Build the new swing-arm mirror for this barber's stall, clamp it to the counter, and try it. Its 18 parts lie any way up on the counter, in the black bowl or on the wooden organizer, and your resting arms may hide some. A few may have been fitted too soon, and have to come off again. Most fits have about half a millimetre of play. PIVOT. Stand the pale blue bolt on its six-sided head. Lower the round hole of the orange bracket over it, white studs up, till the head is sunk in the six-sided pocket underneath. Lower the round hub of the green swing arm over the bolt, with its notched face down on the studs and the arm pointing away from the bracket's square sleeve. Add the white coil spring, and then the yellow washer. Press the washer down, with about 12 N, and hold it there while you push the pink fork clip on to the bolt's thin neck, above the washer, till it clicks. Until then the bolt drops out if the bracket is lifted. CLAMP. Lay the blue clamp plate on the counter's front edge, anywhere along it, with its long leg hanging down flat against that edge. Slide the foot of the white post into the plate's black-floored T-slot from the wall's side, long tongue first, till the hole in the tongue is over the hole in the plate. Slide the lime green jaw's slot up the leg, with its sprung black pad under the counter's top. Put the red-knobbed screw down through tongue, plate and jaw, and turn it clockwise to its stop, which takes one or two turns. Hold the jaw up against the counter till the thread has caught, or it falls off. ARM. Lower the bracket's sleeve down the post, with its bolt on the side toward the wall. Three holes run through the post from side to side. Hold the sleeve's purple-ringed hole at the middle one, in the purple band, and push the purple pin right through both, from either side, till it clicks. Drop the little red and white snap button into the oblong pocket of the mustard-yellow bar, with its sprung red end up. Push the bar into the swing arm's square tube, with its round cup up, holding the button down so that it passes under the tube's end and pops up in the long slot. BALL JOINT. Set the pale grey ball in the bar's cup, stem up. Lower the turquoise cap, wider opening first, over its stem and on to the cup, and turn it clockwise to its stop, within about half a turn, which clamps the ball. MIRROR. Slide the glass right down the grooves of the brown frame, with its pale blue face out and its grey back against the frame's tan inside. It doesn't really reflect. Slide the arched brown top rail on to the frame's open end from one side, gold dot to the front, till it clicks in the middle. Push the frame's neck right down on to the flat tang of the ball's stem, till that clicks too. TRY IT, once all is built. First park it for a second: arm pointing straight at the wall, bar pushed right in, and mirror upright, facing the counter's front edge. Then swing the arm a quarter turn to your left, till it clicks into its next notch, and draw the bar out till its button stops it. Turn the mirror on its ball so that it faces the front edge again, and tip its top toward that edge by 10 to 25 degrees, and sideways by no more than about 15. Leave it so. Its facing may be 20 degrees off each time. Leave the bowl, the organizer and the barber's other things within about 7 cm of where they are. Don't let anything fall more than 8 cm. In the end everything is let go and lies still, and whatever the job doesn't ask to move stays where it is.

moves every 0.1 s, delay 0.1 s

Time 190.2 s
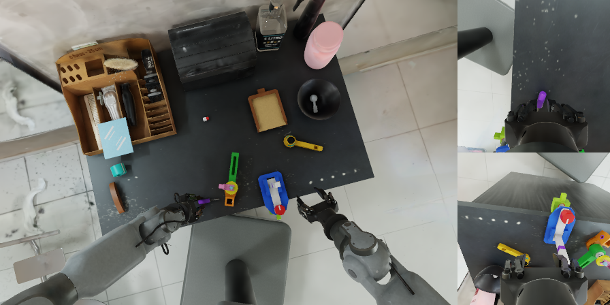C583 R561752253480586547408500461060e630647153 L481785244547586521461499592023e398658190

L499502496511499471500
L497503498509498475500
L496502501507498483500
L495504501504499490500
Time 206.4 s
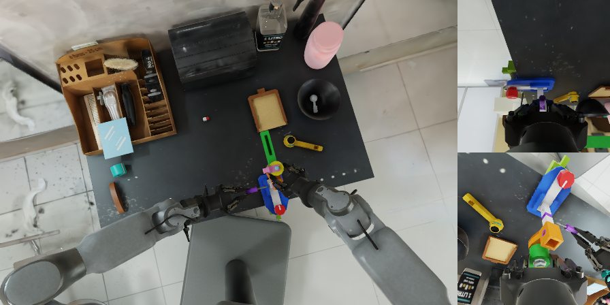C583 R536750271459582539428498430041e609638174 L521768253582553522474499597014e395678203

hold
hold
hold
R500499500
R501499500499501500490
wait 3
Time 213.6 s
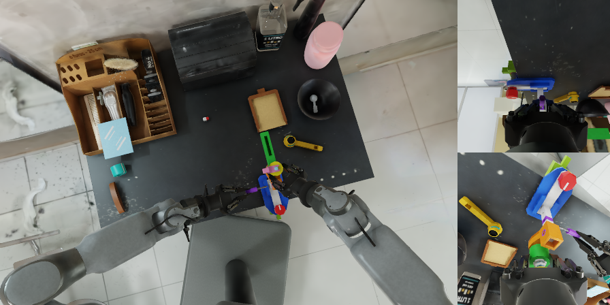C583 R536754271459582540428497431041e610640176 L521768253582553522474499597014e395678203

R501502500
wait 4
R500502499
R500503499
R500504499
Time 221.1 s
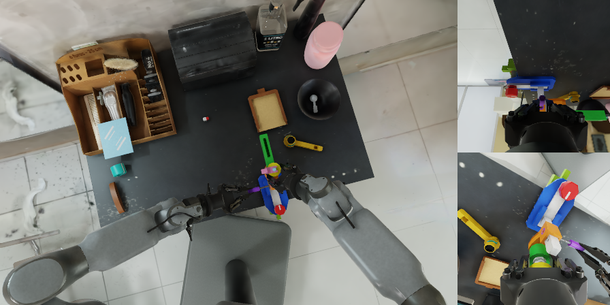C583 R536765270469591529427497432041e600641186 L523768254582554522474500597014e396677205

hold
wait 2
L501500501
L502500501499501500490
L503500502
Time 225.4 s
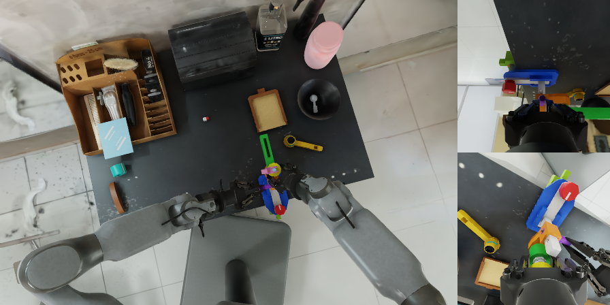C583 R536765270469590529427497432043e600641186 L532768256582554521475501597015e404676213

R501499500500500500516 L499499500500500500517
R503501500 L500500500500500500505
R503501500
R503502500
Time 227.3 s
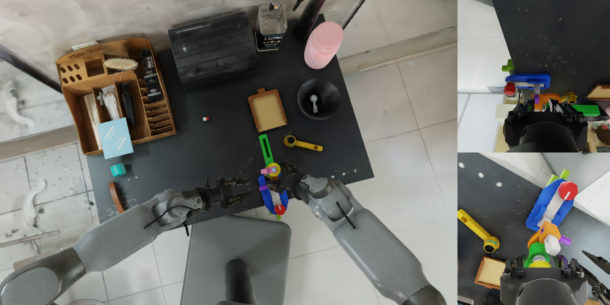C583 R537764270469591529427497432059e601640184 L515763260573567516475504597032e400669204

R506480493 L460492563496498523500
R509471490 L462495565496498523500
R516455492502501501500 L463498566496498524500
R520444492502502501500e502477455 L463501566496498524500
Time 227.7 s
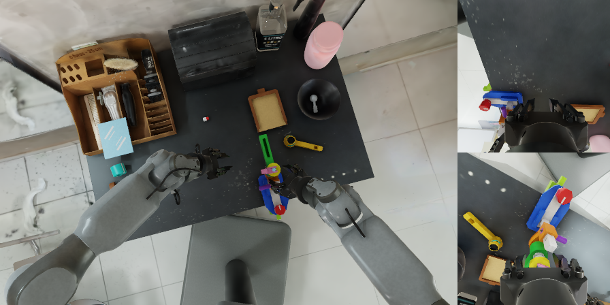C583 R541754266469591528427496432059e603637178 L500763283546588509474503596032e417658211

R530466516505506503500e502487474 L464505566495497524500
R540493538508510503500 L464508566495497524500
R539526542506512503500 L467513563496498522500
R529542541505510503500 L468517561497498521500
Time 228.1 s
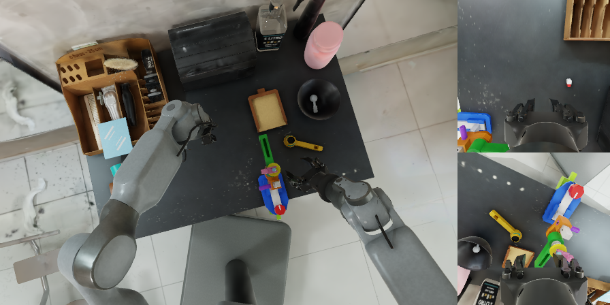C583 R554747278470586541419500441059e606636174 L487767305513599501472503596032e442660225

R517555534502507503500 L478517542499498514500
R512559531501506503500 L489514525500498507500
R504547519500504502500 L493506511
R500534509 L498502506
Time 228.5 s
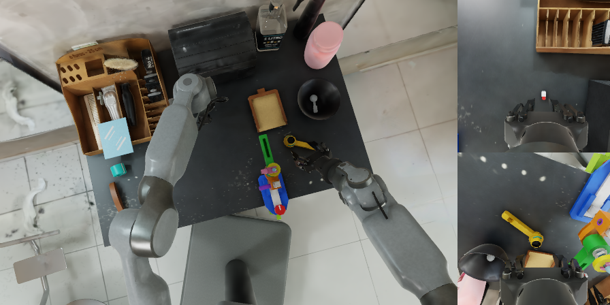C583 R560767290471583547415499448059e608645185 L481774316500600498470502595032e456670233

R497515504 L499498503
R497505502 L499498502
R497500501
R497500501
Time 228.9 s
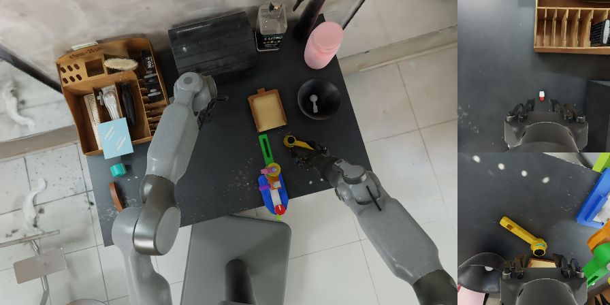C583 R560771291471584546415499448059e608648190 L481773317500600499470501595032e456671233

R497500501
hold
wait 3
R498506503
R496513507
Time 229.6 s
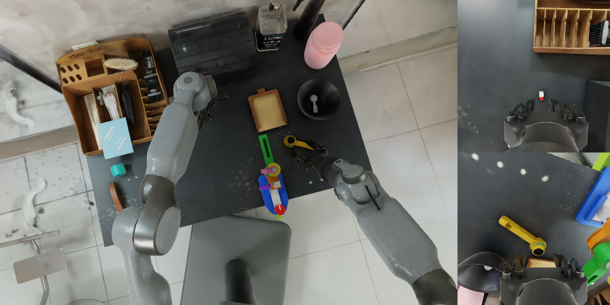C583 R559771292470583547415499448059e607650191 L481773317500600499470501595032e456671233

R493523511
R491528514499500499500
R493523509
R494514505
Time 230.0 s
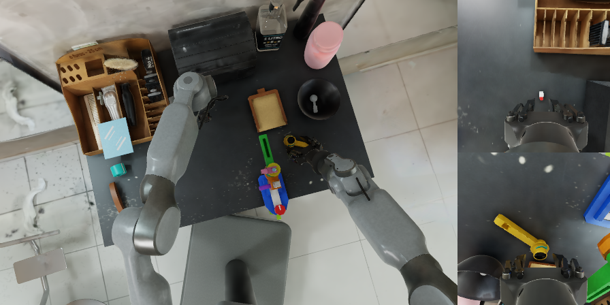C583 R556780297471584546415499448059e605654197 L481773317500600499470501595032e456671233

R498506503
R499502501
R500500500500500500460
R500500500500500500460
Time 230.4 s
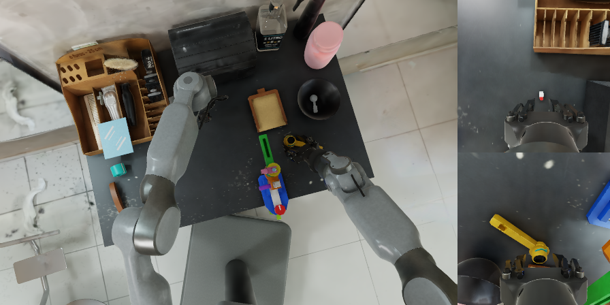C583 R556782298471584546415499448049e604656199 L481773317500600499470501595032e456671233

R500500500500500500470
R500500500500500500488
R500500500500500500488
R500500500500500500488
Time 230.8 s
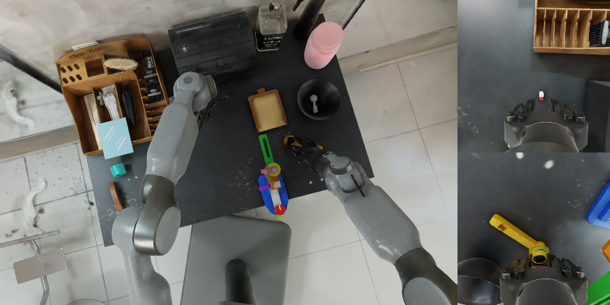C583 R556782298471584546415499448031e604656199 L481773317500600499470501595032e456672234

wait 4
L500508500
L500516500
L501527499
L502532499
L501525498
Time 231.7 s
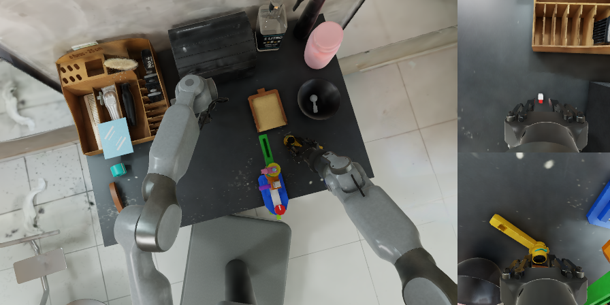C583 R556782298471584546415499448031e604656199 L481782317499600499470501595032e457675235

L501515499
L501505501
L501503500e494501500
L501501500501500499468e494500500
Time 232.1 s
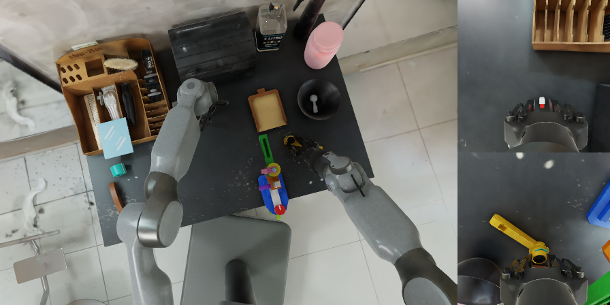C583 R556782298471584546415499448031e604656199 L481786317499600499470501595032e456678236

L501501500501499499468
L502500499500500499479
L502499500500500499490
L500499500500500500490
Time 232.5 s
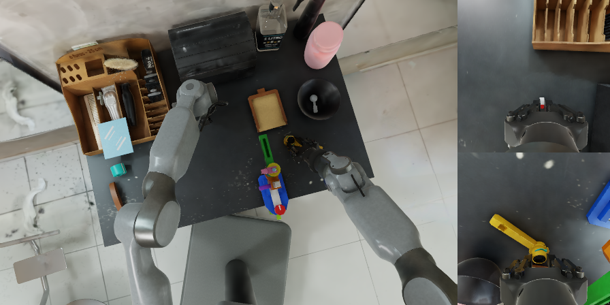C583 R556782298471584546415499448031e604655199 L481786317500600499469501595011e455677236

L500500500500500500490
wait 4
R500492500 L500495500
R500483500 L500490500
R502477501501508500490 L500480505
R504476502501515500490 L501474509501500500490
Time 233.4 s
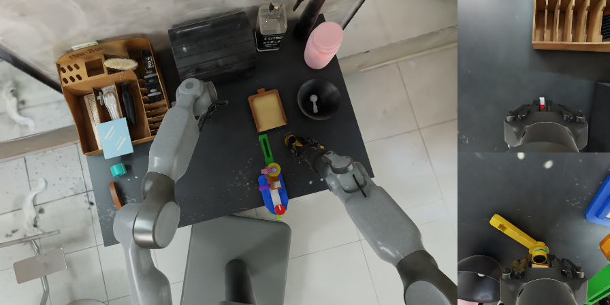C583 R557777298474584548412499453031e603653197 L481783317500600498469502595011e454676235

R505487499500521500490 L507475523507499489490
R507496500500526500490 L513479533512499478490
R505503497499527500490e496503505 L510487524514496473490
R504504498500527500490e496507509 L513493510514494472490
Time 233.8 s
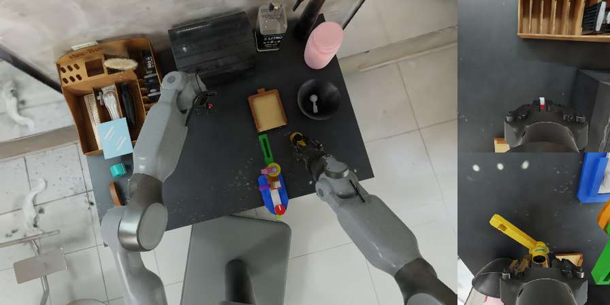C583 R562774299494584554401500489031e601651196 L485773329525596515466494594011e443676232

R503507498500527501490 L516497498512491472490
R504511497499527500490 L516499494511488473490
R502510499499520500490 L517499491510485474490
R500509500499513500490e499517513 L516500490508483474490
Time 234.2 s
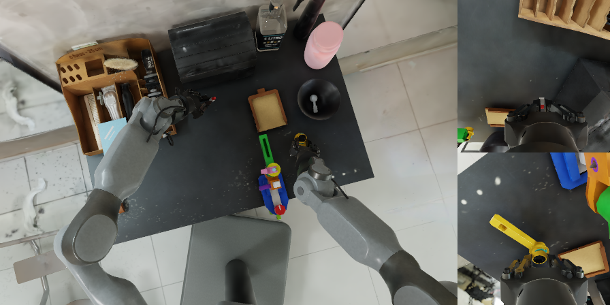C583 R564777298513584553403499526031e598654201 L489770331553574541446493584011e419679225

R501505500500507500490e509515508 L515503487505481476490
R498503500 L513504486504479478490
L515503486502478479490
L515504485500477479490
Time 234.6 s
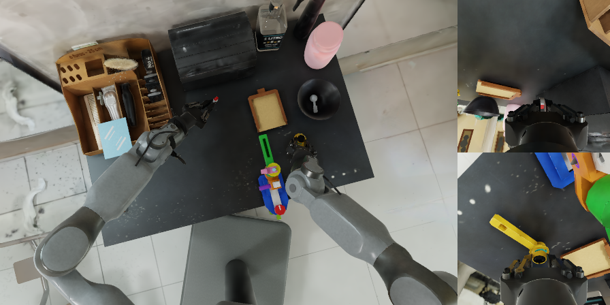C583 R564778298517584552405499532031e598657203 L492770329557551565422509562011e406688218

Re508507501 L513504485497476481490
Re510508501 L512505484495475482490
R499502499 L513504485493474484490
L513506483491475485490
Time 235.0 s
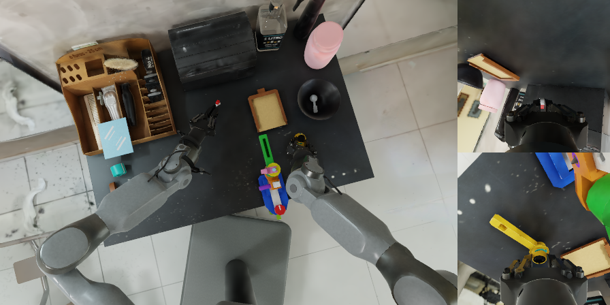C583 R565778298517584552405499532031e600659203 L494771326539542582409533526011e405695219

L514503484489476486490
L512505484487475486490
L512502485485475487490e520514516
Re508507501 L512504484483477488490e521514515
